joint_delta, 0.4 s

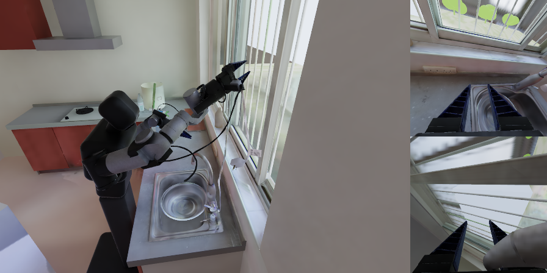R joints -121 -46 67 -59 -179 -24 -85, 657 -17 853, 84 27 47, 44 15 -88, 53. L joints 13 36 36 -140 60 62 78, 396 342 293, 89 -18 -41, -8 -96 25, 42. Camera 381 -936 1048, 8 86 -51, 100 -10 0

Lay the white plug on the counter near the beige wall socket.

R476559512547499521518499 L476500508504490504466499
